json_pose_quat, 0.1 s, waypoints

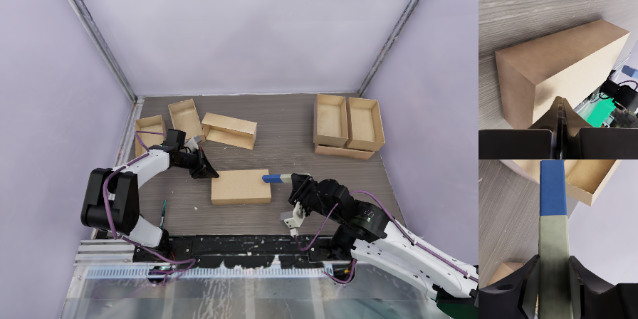R 191 -152 170, 59 58 -57, 29 50 81, 31. L 263 124 80, 16 -72 -68, 18 -65 74, 0. Camera -113 16 856, 49 2 -87, 0 -100 -3
{"right": {"position": [0.191, -0.152, 0.170], "rotation": [0.214, 0.279, 0.840, 0.414], "gripper": 0.031}, "left": {"position": [0.263, 0.124, 0.080], "rotation": [0.401, 0.908, 0.116, 0.038], "gripper": 0.000}}

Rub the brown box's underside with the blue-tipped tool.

{"right": {"position": [0.190, -0.150, 0.171], "rotation": [0.214, 0.278, 0.839, 0.415], "gripper": 0.000}, "left": {"rotation": [0.399, 0.909, 0.117, 0.035]}}
